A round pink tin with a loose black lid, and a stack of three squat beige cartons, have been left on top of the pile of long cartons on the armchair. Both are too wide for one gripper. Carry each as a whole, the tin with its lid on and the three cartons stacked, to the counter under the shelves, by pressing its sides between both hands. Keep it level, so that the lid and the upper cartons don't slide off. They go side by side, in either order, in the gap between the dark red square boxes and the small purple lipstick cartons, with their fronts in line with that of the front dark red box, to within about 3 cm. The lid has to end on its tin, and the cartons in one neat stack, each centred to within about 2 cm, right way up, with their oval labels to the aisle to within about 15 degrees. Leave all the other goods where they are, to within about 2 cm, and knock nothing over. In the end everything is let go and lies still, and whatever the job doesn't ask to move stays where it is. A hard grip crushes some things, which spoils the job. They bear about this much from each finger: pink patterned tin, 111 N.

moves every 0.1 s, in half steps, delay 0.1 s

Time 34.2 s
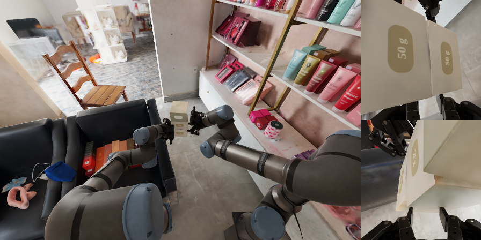C546 R510676404447576538512463592047 L484677407540562568492576436031

R712562496500546502500 L743562532502550498500
R710566494500546502500 L742566530500550498500
R710568494500546502500 L744566528500550498500
R709568491500546502500 L745568524500550498500
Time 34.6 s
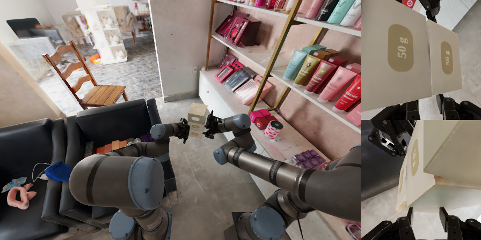C546 R536684404455575548531463588047 L511684412553561559479576439031

R708570489500546500500 L746568517500550498500
R707570483500546500500 L744570511502550498500
R706570479502546500500 L745570505502548498500
R705572475502544500500 L744570499502548498500
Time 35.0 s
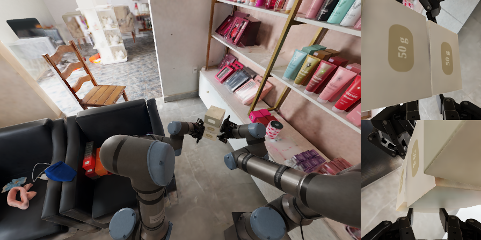C546 R562692403465576556547463580047 L539693416564561547468576444031

R704572469502544502500 L744570493502548500500
R703572465500544502500 L744572485500548500500
R702572461500544502500 L745572478500548500500
R702572459500544502500 L744570475500548498500
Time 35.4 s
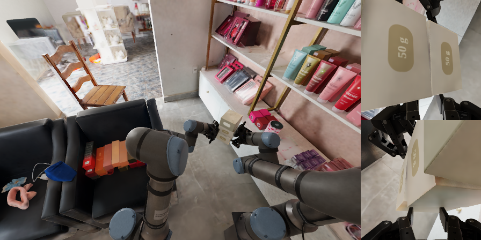C546 R588701400477575562562462569047 L567702417571561534458576451031

R700570458500542500500 L743570471500546498500
R698566460500540500500 L740566471500546498500
R697562463500540500500 L737562470500544498500
R691554466500538500500 L733554471500542498500
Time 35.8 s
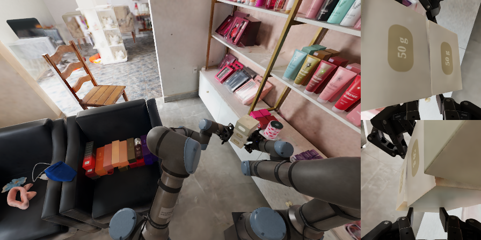C546 R612710395488575565573463557047 L595711415576561521450576460031

R690548468502536502500 L729548472498540498500
R683540476502532502500 L722538475500536498500
R680534479502530502500 L714532477498534500500
R666528484502528500500 L698528479500532500500
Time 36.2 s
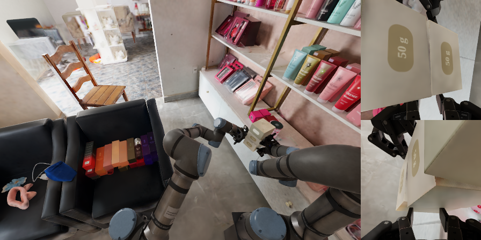C546 R635716391499575566581463545047 L622717413579561508444576468031

R655526486500524500500 L682526480500528500500
R631526489500520500500 L655526480500524498500
R613528491500516500500 L635526480500520498500
R587528495500512500500 L605526483500516498500
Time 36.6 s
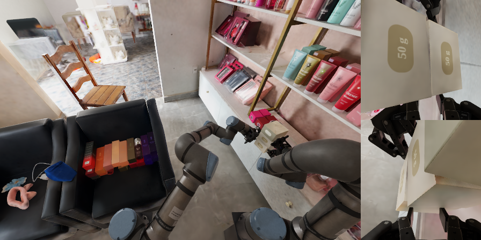C546 R654719389506575565586463535047 L644721413579561499441576475031

R567528497500510500500 L582526484500514498500
R543526501502506500500 L556524485500510500500
R525524503 L536522486498506500500
R513518503 L522518487
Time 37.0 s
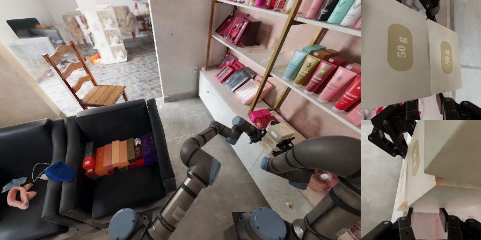C546 R664723388509576565587463531047 L654724412579561496440577478031

R505514505 L513514487
R502508502 L510508490
R502504500 L507504492
R501502496 L504502499
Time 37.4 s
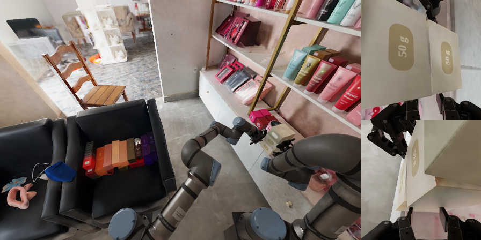C546 R665725387510575565587462530047 L655726412579561495439576478031

R502502489 L501502504
R502500489 L498502509
R502500489 L497500513
R503500493 L495500513
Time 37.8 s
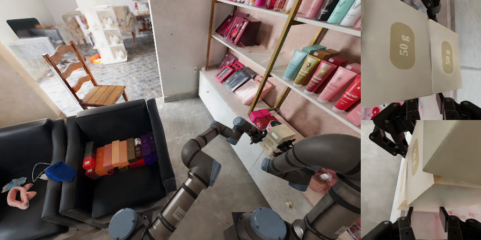C546 R665725387509575565587462531047 L655726412579561494439576478031

R503500495 L495500513
L496502509
L497502507
L499502504
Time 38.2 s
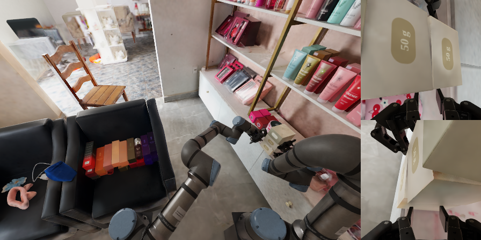C546 R665725386509575566587462531047 L655726413579561494439576478031

hold
hold
hold
hold
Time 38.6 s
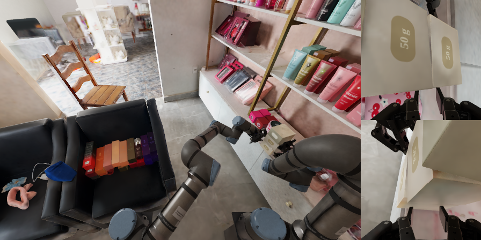C546 R665725386509575566587462531047 L655726414579561494439576478031

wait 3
R495498495500504500500 L488490501
R492496490500510500500 L476482503
R484492481501522506500 L443458511
R476488473502532510500 L414430519
R470488468505546521500 L377406525502500498517
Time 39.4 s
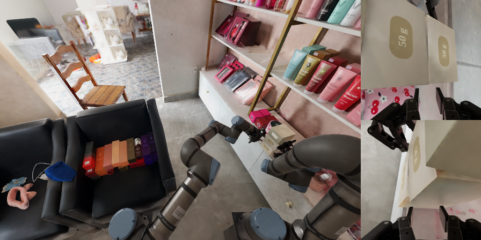C546 R665725385511575565589463527047 L652725414579561494439576478031

R466488467507556531500 L347390532502500498517
R466492469510562543505 L325382533502498498530
R465494473511566551505 L311382534502496500530
R465500479515570550507 L300384532502492500531
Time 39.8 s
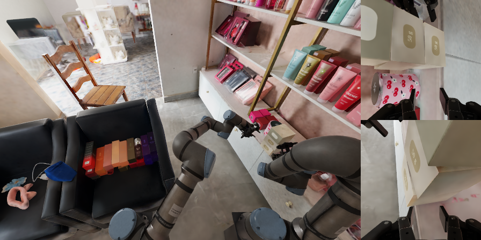C546 R661724381516575564596474507047 L635714418579561494439576478046

R462502486519572547507 L294388531502492500526
R457508499524576534507 L292390532500490500530
R453510508528580523500 L290392532500490500526
R449518519528584508506 L304400529500490500517
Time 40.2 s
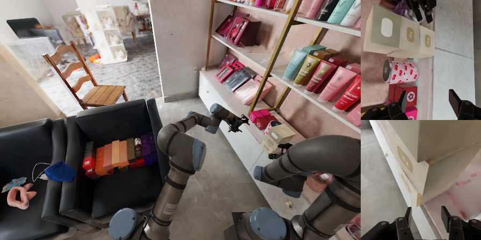C546 R656724379521574564597493476053 L611700423579561497440576476073

R447520528528586498500 L315406527500492500514
R451524538528588490505 L353424520500494500500
R454526543529588483500 L385440515
R464526551528588477500 L426460508
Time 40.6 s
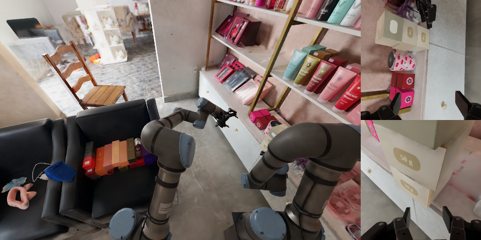C546 R650728382543568559582498443057 L589690426579561499441576474088

R471524556527588474500 L456474504
R484520559523580474500 L476484501
R497514560521572473500 L488490501
R512504555516558478500 L494494499
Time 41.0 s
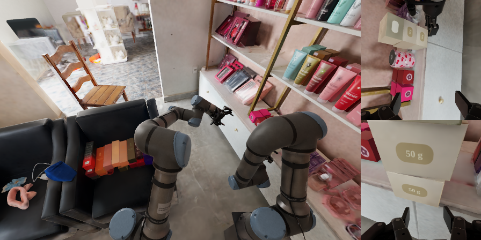C546 R647731388568558544555499417059 L582686427579561500441576473088

R527498549512546481500 L498496498
R544492541507532486500
R557488536504524491500
R573486533503518495500
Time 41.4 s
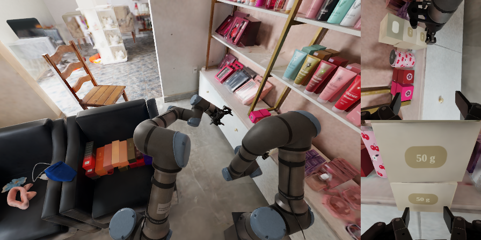C546 R650732394580550532537500407059 L581685427579561500441576473088

R583484531502514498500
R593484531502510498500
R597482530500508500500
R594484528
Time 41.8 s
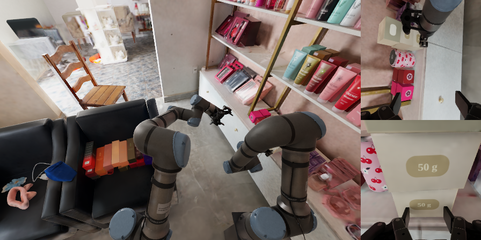C546 R659730398583549527531500405059 L581685427579561500441576473088

R590486525
R572488521
R557492516
R537494510
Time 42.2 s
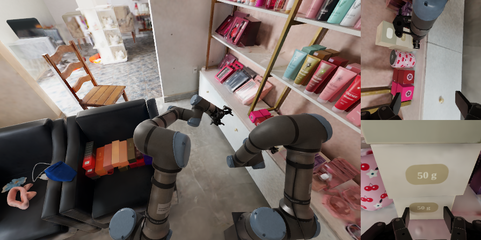C546 R670728401583549525529500404059 L582685427579561500441576474088

R524498505
R513500503
R507500503
hold
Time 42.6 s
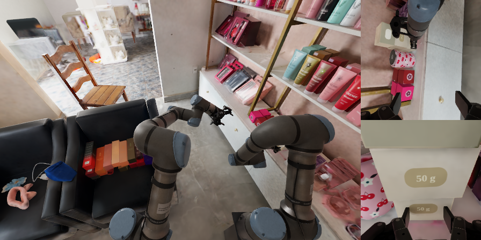C546 R673727402583549525529500404059 L582685427579561500441576473088

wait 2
R495498497
R489496496
R474488492500502500507
R458478487500502502507
R436458481499502504516
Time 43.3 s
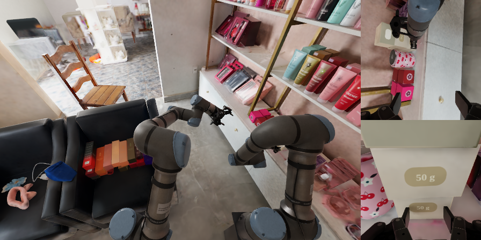C546 R672727402583549525529500404059 L582685427579561500441576473088

R421440477498500509516
R406414472496500517521
R397394468495500522517
R392380467492500528517
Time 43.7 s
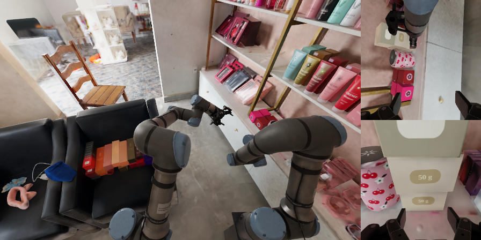C546 R664721400582552524528500404073 L582686427579561500441576473088

R391370463490500531512
R402376464490500531508
R411384467492500528500
R430408472495500522500
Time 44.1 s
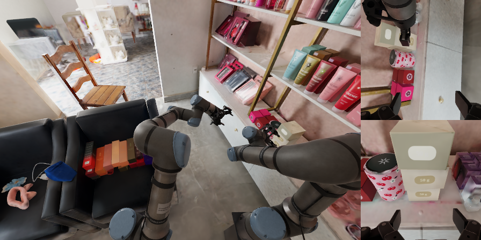C546 R651706396575563522528500404086 L582686427579561500441576473088

R446430479496500517500
R464454485496500511500
R478472493497500507500
R487484495
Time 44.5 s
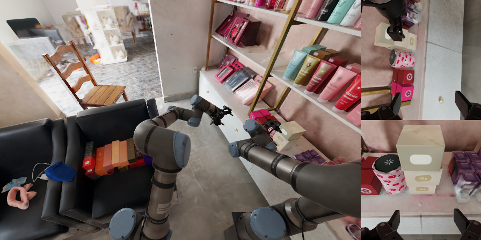C546 R644697393570569520528500404088 L582686427579561500441576473088

R493492497
R496496499
R498496498
hold
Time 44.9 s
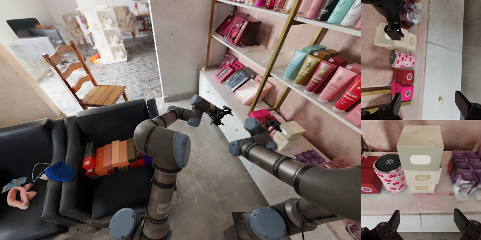C546 R643696393569570520528499404088 L582686427579561500441576473088

hold
hold
hold
hold
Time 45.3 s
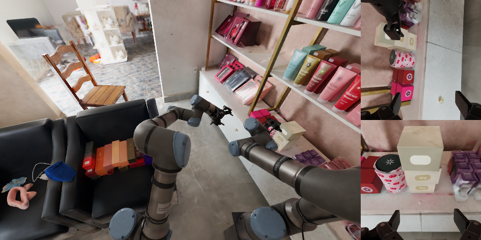C546 R643695393569570520528500404088 L582686427579561500441576473088

hold
hold
hold
hold
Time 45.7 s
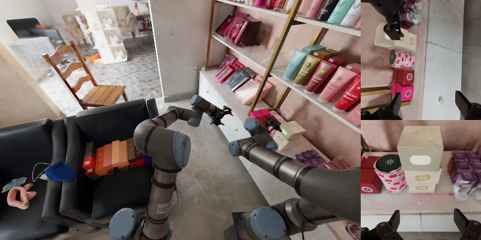C546 R643695393569570520528500404088 L582686427579561500441576473088

hold
hold
hold
hold
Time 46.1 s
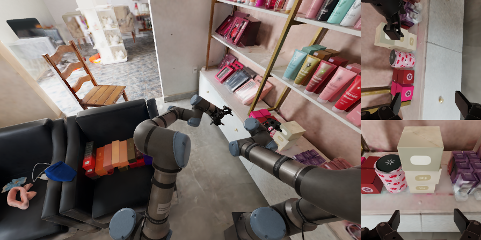C546 R643695393569570520528500404088 L582685427579561500441576473088

hold
hold
hold
hold
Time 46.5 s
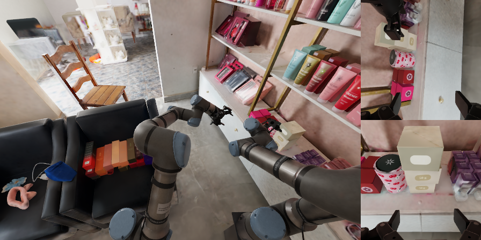C546 R643695393569570520528500404088 L582685427579561500441576473088

done
